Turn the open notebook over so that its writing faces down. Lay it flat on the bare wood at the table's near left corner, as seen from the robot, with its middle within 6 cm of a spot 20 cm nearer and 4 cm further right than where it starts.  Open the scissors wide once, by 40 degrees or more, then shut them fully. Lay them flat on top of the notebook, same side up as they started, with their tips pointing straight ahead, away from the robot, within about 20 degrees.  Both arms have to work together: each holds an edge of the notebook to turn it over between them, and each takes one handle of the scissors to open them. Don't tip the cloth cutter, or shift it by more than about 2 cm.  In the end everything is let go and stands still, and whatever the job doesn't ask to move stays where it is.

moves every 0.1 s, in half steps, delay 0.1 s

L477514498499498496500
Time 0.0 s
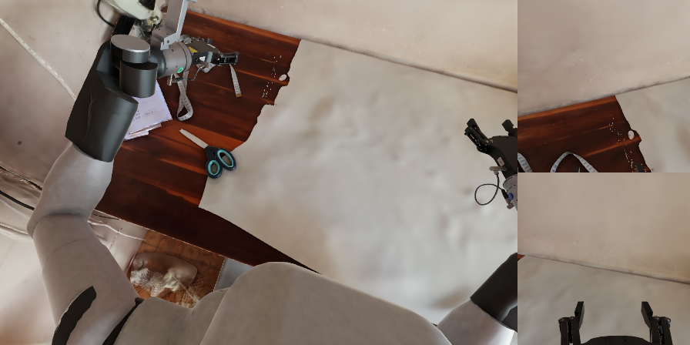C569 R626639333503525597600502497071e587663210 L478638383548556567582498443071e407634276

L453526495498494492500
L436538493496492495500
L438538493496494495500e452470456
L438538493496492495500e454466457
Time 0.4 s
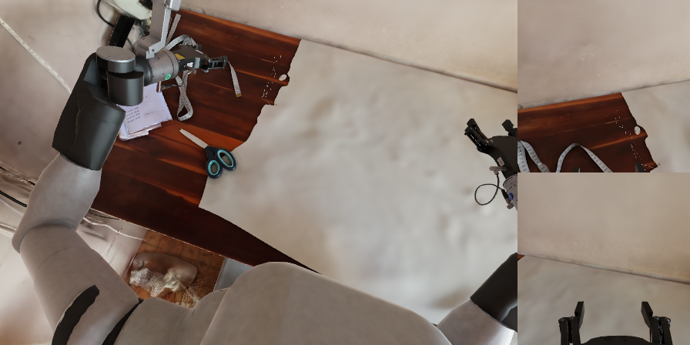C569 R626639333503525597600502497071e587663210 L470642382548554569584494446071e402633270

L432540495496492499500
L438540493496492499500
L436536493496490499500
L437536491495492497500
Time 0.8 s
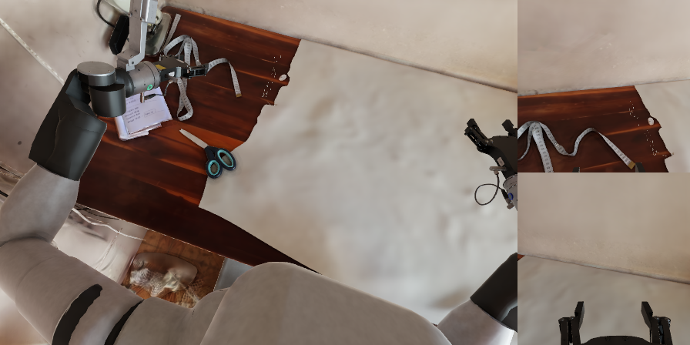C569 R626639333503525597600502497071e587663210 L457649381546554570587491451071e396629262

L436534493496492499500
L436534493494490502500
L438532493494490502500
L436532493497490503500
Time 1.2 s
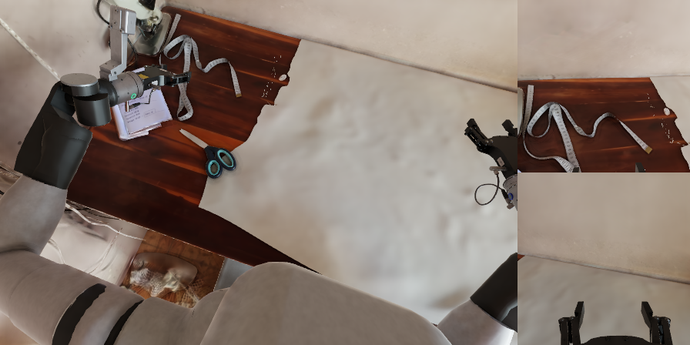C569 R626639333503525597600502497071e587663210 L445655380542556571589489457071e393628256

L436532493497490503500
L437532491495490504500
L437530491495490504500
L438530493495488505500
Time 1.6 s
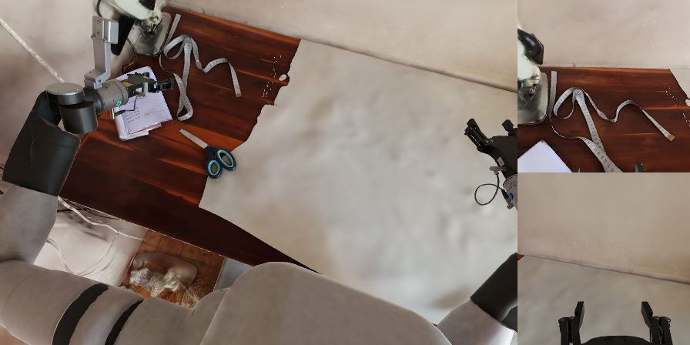C569 R626639333503525597600502497071e587663210 L432661379535559573593490463071e392627252

L436530493495488505500
L437530491495488505500
L437530491496488507500
L442528494496490507500
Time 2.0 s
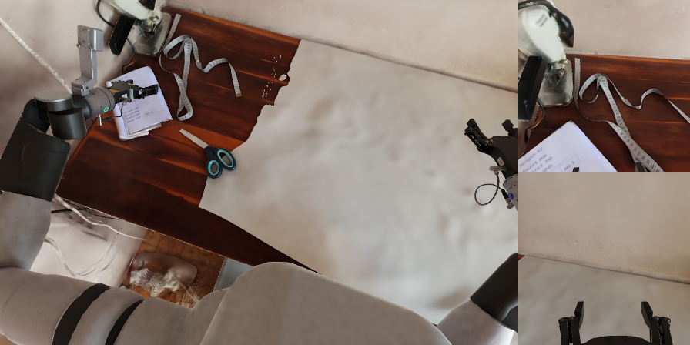C569 R626639333503525597600502497071e587663210 L419666378526563573596494471071e391627249

L450522493497492505500
L459516495497492505500
L478510496
L482510497499496502500
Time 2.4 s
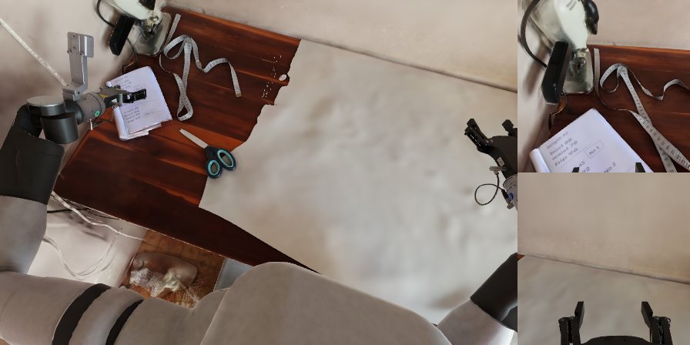C569 R626639333503525597600502497071e587663210 L410670377520565573597497477071e391627247

L479510498
L479510498499496502500
L482508497
L484506496499496502500
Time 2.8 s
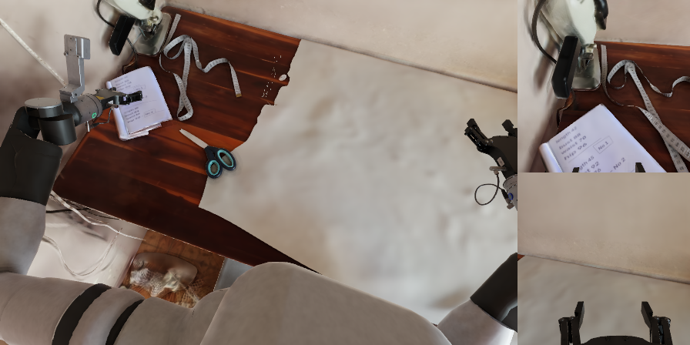C569 R626639333503525597600502497071e587663210 L406672376517566573598498479071e391627247

L484508496
L485508498499498502500
L487508498
L494504500
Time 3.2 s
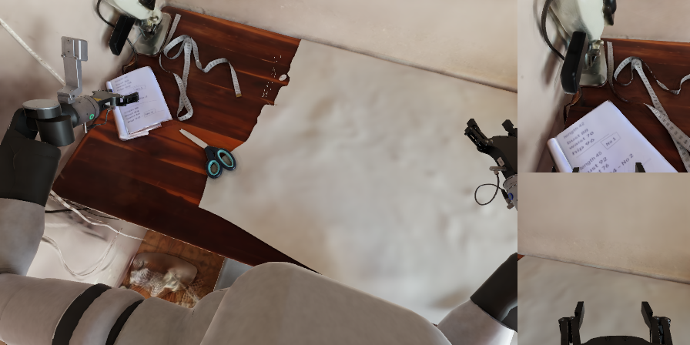C569 R626639333503525597600502497071e587663210 L403673376514566573598500481071e391627246

hold
hold
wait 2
L512504526496502501500
L521508550494506502500
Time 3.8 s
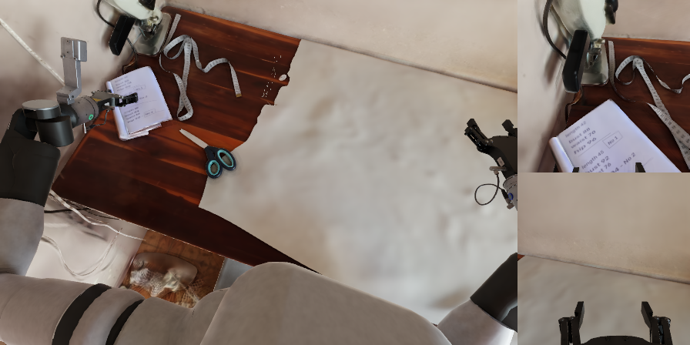C569 R626639333503525597600502497071e587663210 L403674377514567573598500481071e391626248

L524504564497510503500
L525504566497510503500
L525504566496510501500
L526500568496510501500
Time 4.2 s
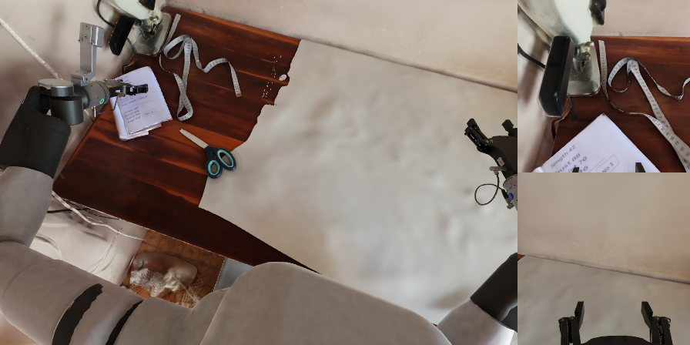C569 R626639333503525597600502497071e587663210 L408677388518570569597501474071e393623262

L528500569496508501500
L532500570498508499500
L531504564497506497500
L526508561498506499500
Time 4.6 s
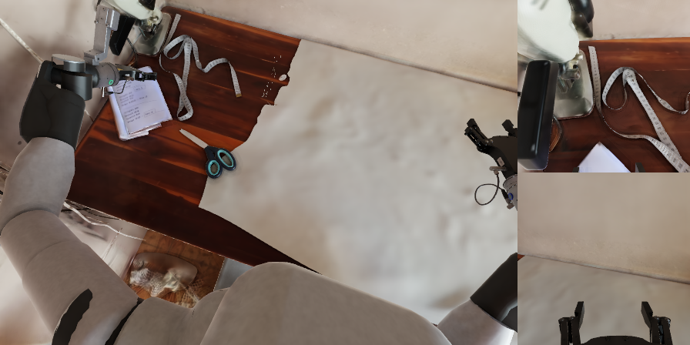C569 R626639333503525597600502497071e587663210 L413679401521573565595501467071e402625276

L518516547
L510522535
L500532515
L497532503
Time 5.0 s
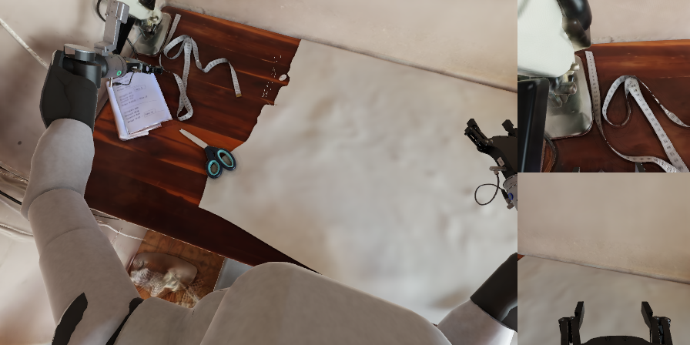C569 R626639333503525597600502497071e587663210 L415683409523573564594501465071e410625286

L490522486
L488514474
L482506457494500502500
L478504446488500503500
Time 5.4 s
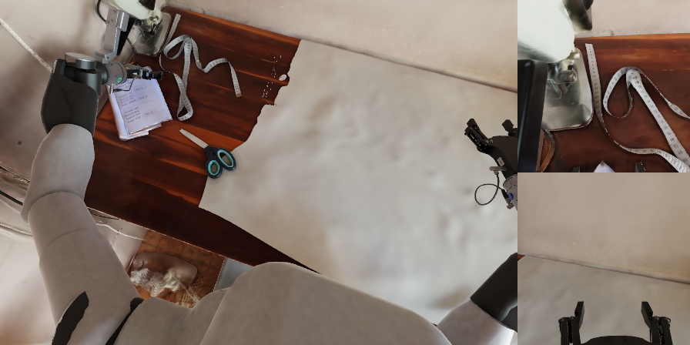C569 R626639333503525597600502497071e587663210 L413687405524574563594500465071e408626283

L478504438487500506500
L479504433487500506500
L480504431489500505500
L480502431491500505500
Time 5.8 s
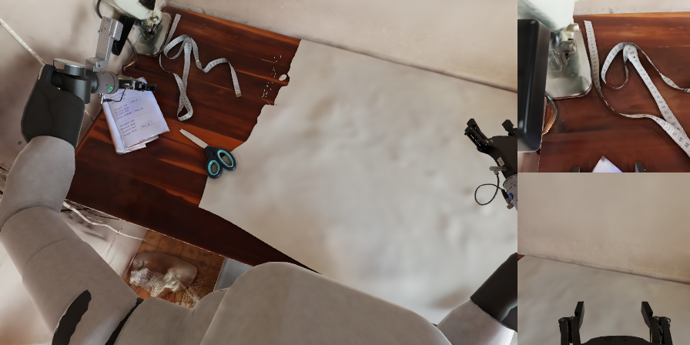C569 R626639333503525597600502497071e587663210 L410687393522579557594499466071e400623275

L484506428493500504500
L484506428
L487506427
L487508425
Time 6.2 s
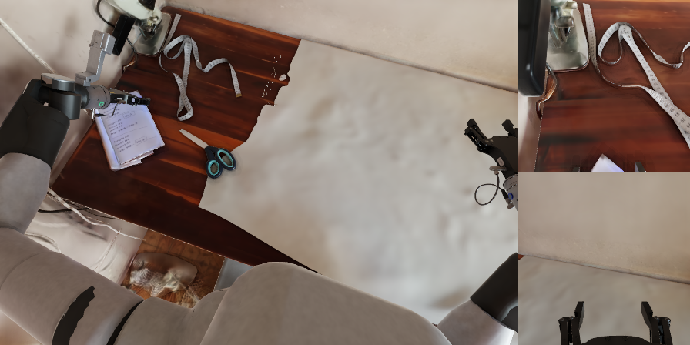C569 R626639333503525597600502497071e587663210 L407686380521581555594499466071e391617264

L488512430497502505500
L491514448495502505500
L496516441495502504500
L496514426
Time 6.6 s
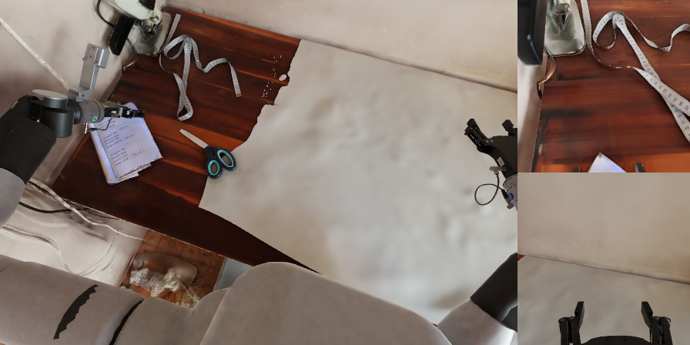C569 R626639333503525597600502497071e587663210 L405685370520581555594501465071e386607255

L496514420
L498510421
L499506423
L502506429
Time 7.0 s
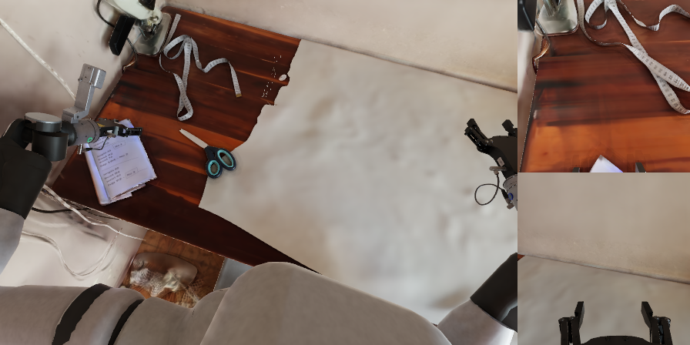C569 R626639333503525597600502497071e587663210 L405686355519582555594501465071e386616240

L503504437
L504504443
L504502447
L501478468507498496500
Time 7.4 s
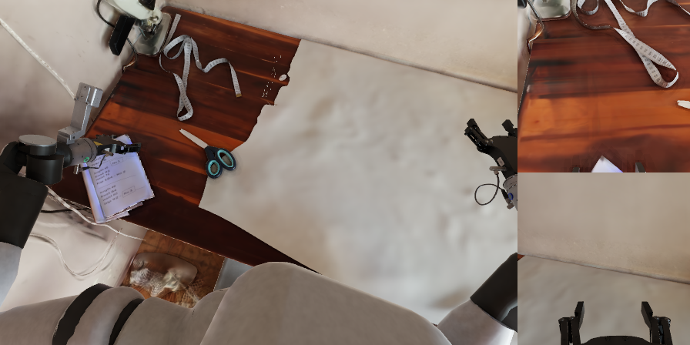C569 R626639333503525597600502497071e587663210 L405687343520582554594501465071e387619227

L501454489514494492500
L498454494518486489481
L499466490515482487481
L498482484510476485488
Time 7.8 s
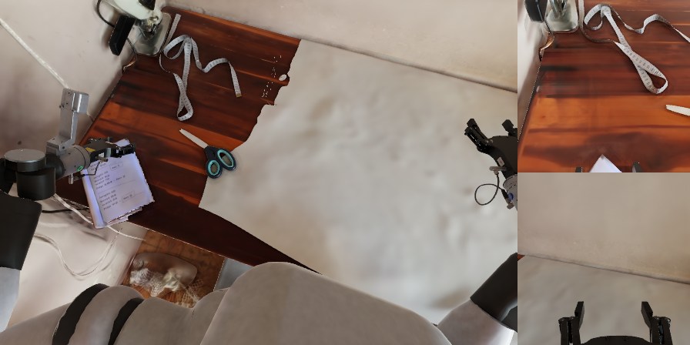C569 R626639333503525597600502497071e587663210 L405680340521575563596498471059e391623218

L497488482510470483500
L498492478509468481500
L501496475509470481500
L501494466510474478500
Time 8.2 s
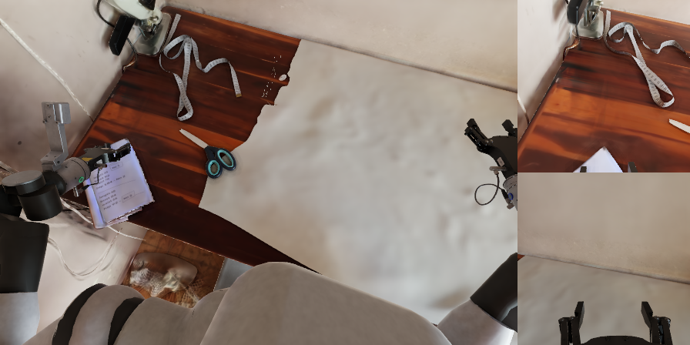C569 R626639333503525597600502497071e587663210 L404677336515568571599487491052e400631208

L501494458511478474500
L496492449513482471500
L498492440514484469500
L494494435514486469500
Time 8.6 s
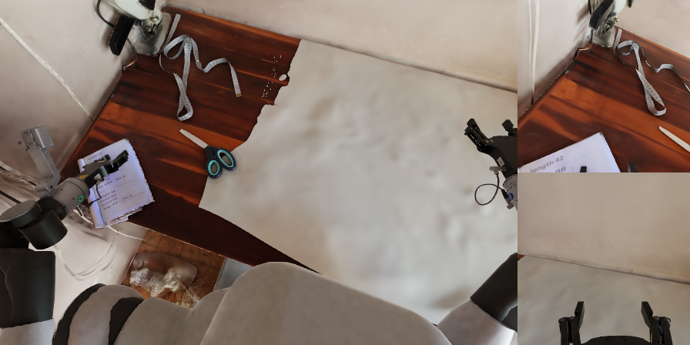C569 R626639333503525597600502497071e587663210 L405676328517558579595468503052e412636196

L493494433514488469500
L490496430514486469500
L490496430514486469500
L490496430512488470500
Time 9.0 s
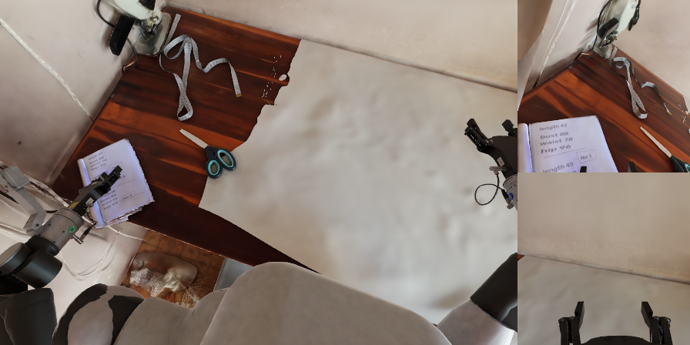C569 R626639333503525597600502497071e587663210 L405673315523544587584446505052e425634184

L489496432510488470500
L487496431510488468500
L487496431510488468500e520454467
L484496430506490469500e508444469
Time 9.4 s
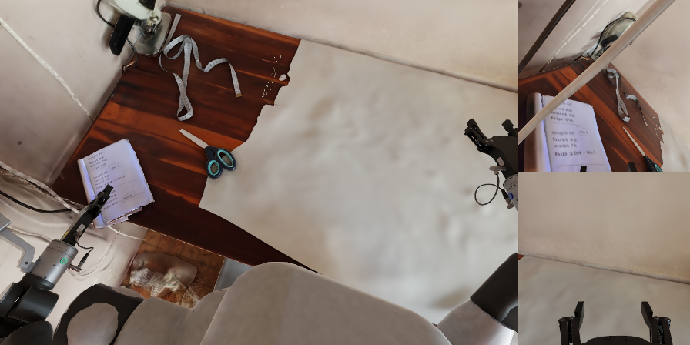C569 R626639333503525597600502497071e587663210 L404671302525529592569427504052e434630177

L489502426502494470500
L486500429504492470500
L487498431506492469500
L488504437506490469500e502466487
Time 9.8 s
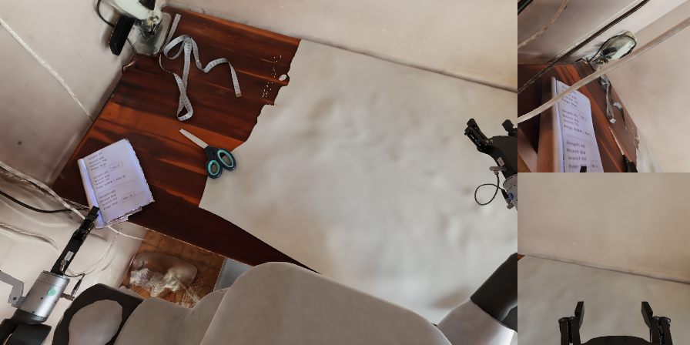C569 R626639333503525597600502497071e587663210 L402669288526518595550414502052e437622172

L488514443503488468500e497468490
L493532454501488468500
L495540466503486468500
L496548480504484470500
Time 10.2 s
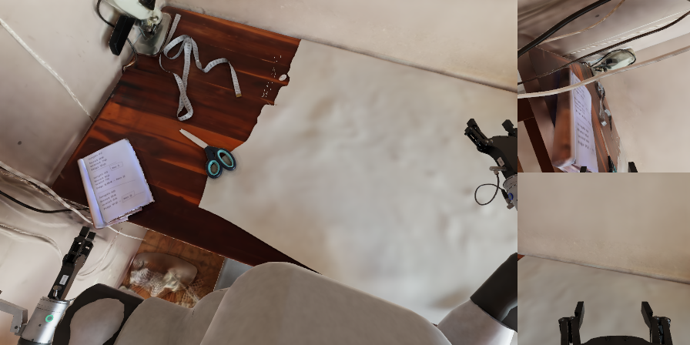C569 R626639333503525597600502497071e587663210 L400672278521509597529404502052e437619171

L498548492503486474500e488514508
L499540496505488480500e477504509
L503526497501496489500
L501522496499496490500
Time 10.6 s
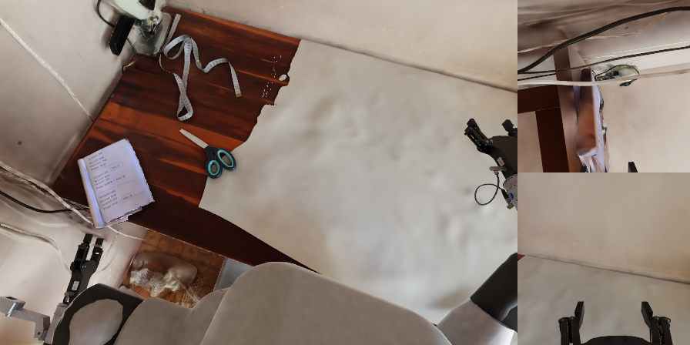C569 R626639333503525597600502497071e587663210 L399680276513503599513401501052e436621172

L499518498501494489500
L502520499501494489500e481496505
L499518498502494491500e473492506
L503520497500498494500
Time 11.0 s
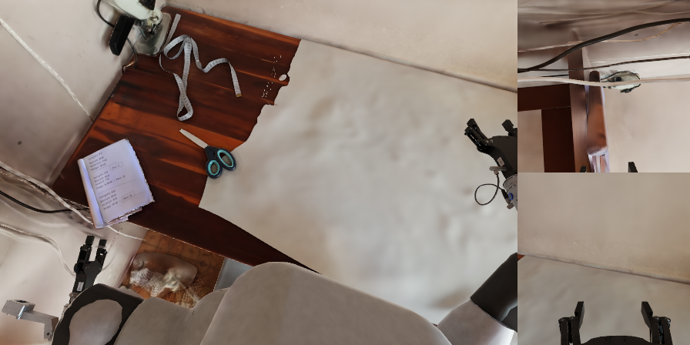C569 R626639333503525597600502497071e587663210 L399684275508501600506400500052e435622173

L501518498500496492500
L500514500502496491500
L501512498500498494500e483496505
L499506498e482492503
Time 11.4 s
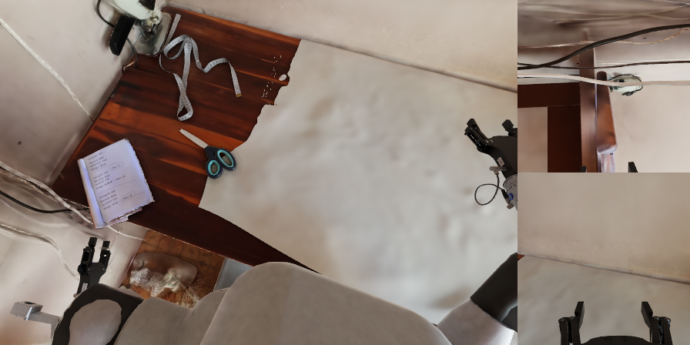C569 R626639333503525597600502497071e587663210 L399687275506500600501400500052e433623174

L502504499
hold
hold
L500502523502498499493
L501504548501498498493
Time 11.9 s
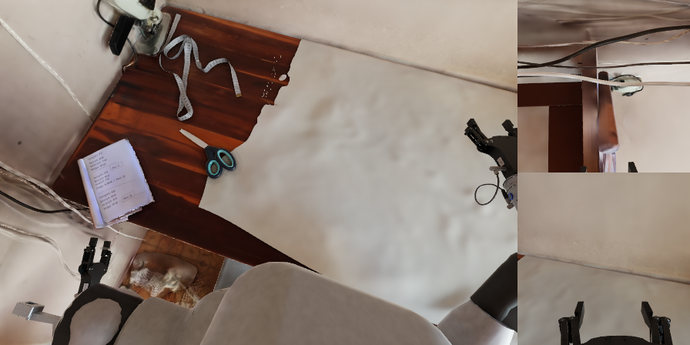C569 R626639333503525597600502497071e587663210 L399688275506500600501400500051e431623175

L504500559501500498494
L503496555e470508517
L501494533502502501460e472500512
L507500510500504500460
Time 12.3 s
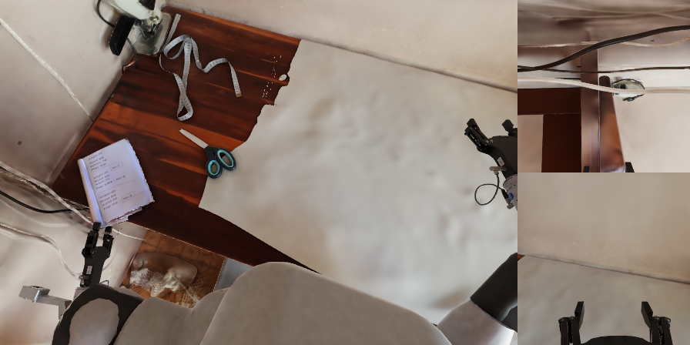C569 R626639333503525597600502497071e587663210 L399688285505500600500400500038e428625177

L502502499500500500469
L501504498498500501475
L501504498498500501475
L502504499498500501475
R476492495493488498485 L508482500500506500490
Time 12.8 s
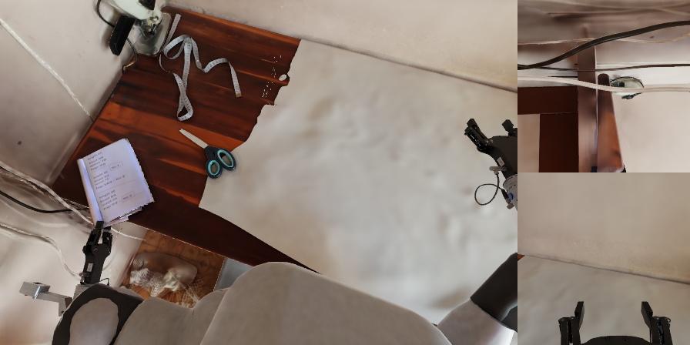C569 R626639333503525597600502497071e588662210 L399687286506499600500400499026e427625177

R450486491484474496485 L513460502501512502490
R445478489484470494491 L523444508504520507490
R449480488484472494500 L532442512503524512490
R449484488484472496500 L541446513502530514490
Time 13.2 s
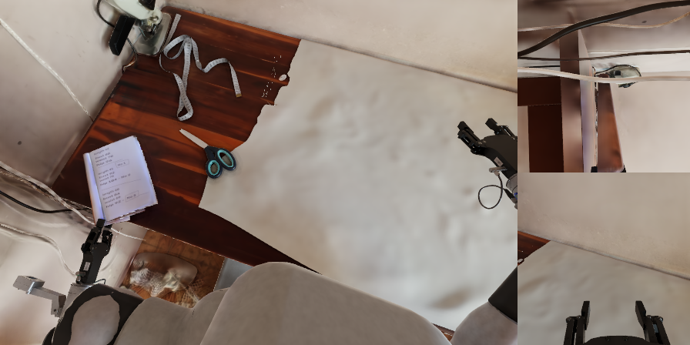C569 R616637331486535593599502514056e596658210 L403681287516500599503400499026e424620177

R450484485482472497500 L548448515502536514490
R454490484481472499500 L552448516502536514490
R456490484482472501500 L554448514502536514490e487482504
R457494481482474501500 L556448513501536510490e494492502
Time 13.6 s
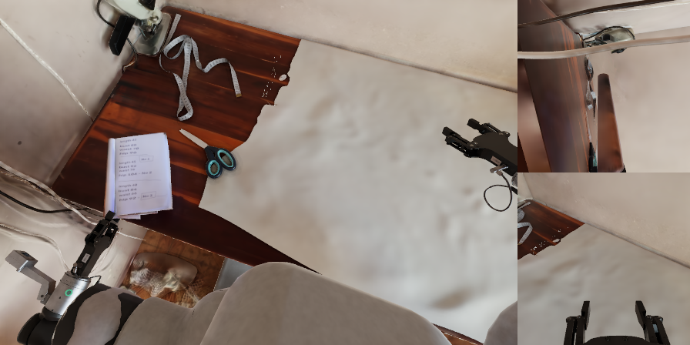C569 R604635327467547582594505535056e607649210 L414672289540503592513401498026e418613178

R457496479482474503500 L551446517501534510490
R458498477481474505500e552438500 L554450516501534510490
R462500476479476506500e552432500 L558452513501536510490e488504510
R470504473476478505500 L561454510498536509490e496518507
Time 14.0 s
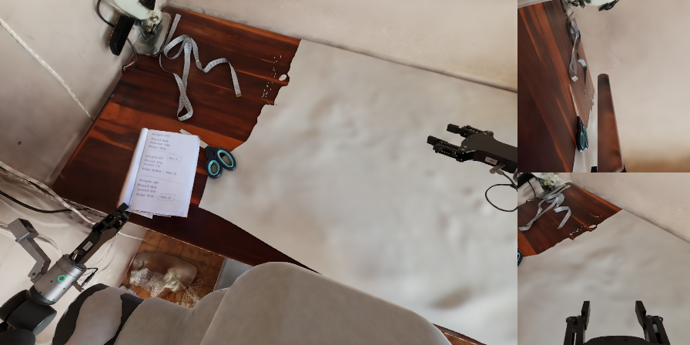C569 R594635322449555566584515552056e616639211 L426664291562509578520402495026e414610180

R463502473477476509500 L556446515502532508490
R463500473478478510500 L560452512502532506490
R465500471478480510500e526448509 L561456510500534506490e472508525
R463500467479482512500e524448504 L562456507499534504490e473514529
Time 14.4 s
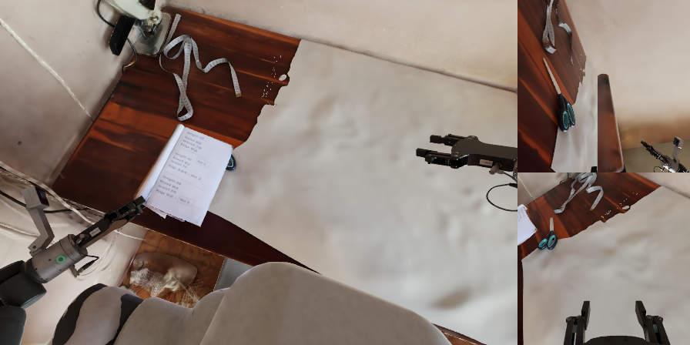C569 R585635316434560546572531562056e622630214 L438656292578514561523403492026e410611183

R472504466477484513500 L563452511502532501490
R469502463475484515500 L565456509502532501490
R469500463476488517500 L566458506501532502490
R474500460476490519500 L566460504500530500490
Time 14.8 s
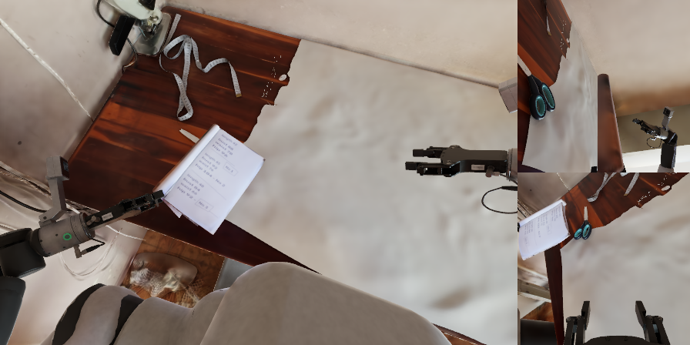C569 R577636308422557526559550563056e626621214 L450648294589517542523404488026e403612190

R475502457477492521500 L567462502501530498490
R480502458479496521500 L569462501501530498490e452482564
R479500456479498523500 L569462501501530498490e451478570
R479500454478500525500 L568468497501530498490
